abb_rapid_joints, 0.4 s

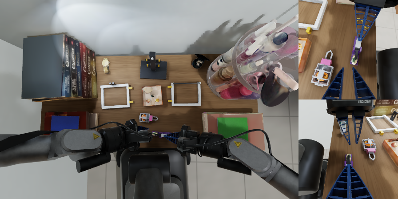R joints -9 -62 54 -102 54 -29 -18, 198 -81 49, 9 84 -53, 99 -11 0, 0. L joints -75 50 -117 -113 -7 10 20, 221 10 48, 2 -66 -75, -99 -11 6, 18. Camera 319 -39 700, 7 4 -100, -5 -100 -5
T_ROB_R: MoveAbsJ [-8.8,-61.9,53.6,-102.2,54.2,-29.4,-18.0], vmax, fine, tool0;
T_ROB_R: g_MoveTo 0.0;
T_ROB_L: MoveAbsJ [-74.8,49.8,-117.4,-113.5,-7.0,10.4,19.9], vmax, fine, tool0;
T_ROB_L: g_MoveTo 18.2;

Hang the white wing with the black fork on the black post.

T_ROB_L: MoveAbsJ [-88.8,50.1,-119.3,-118.5,28.5,20.2,20.5], vmax, fine, tool0;
T_ROB_L: g_MoveTo 26.5;
